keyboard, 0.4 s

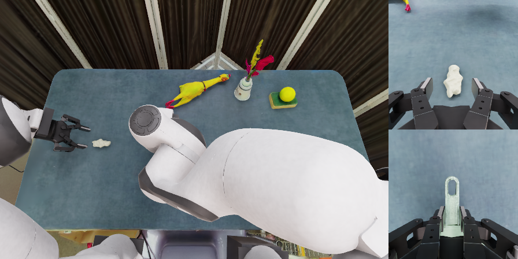R -89 718 217, 2 99 11, 100 -1 -10, 21. L -413 764 273, 71 71 1, 1 0 -100, 58. Camera 835, 1 93 38, 100 -1 0

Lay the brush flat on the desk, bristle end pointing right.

R> k1 q29 l4 x21 L> d46 r19 s10 l1
